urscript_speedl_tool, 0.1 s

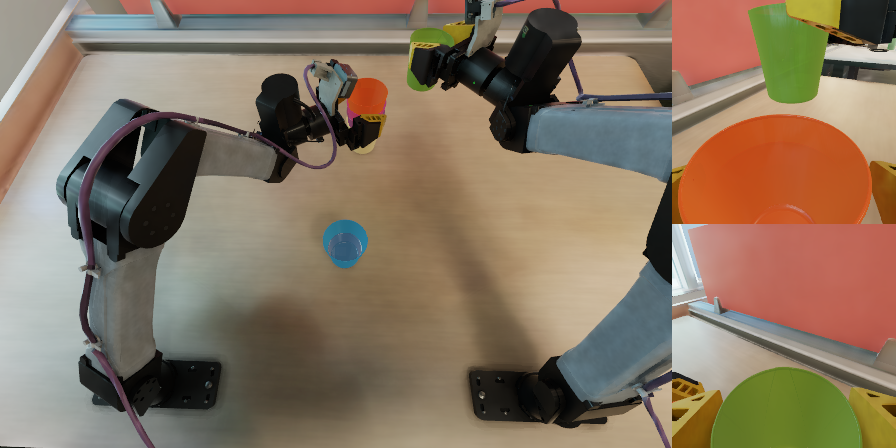R 161 333 496, -60 5 80, 80 3 60, 72. L 54 422 447, 89 2 45, 45 -2 -89, 93. Camera 553, -2 91 41, 100 2 0

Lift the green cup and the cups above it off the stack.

speedl(in_tool([0.000, 0.000, 0.000, -0.05, 0.03, -0.01]), a=5) # right
rq_move(65) # right
speedl(in_tool([0.000, 0.000, 0.000, 0.00, 0.00, 0.00]), a=5) # left
rq_move(0) # left
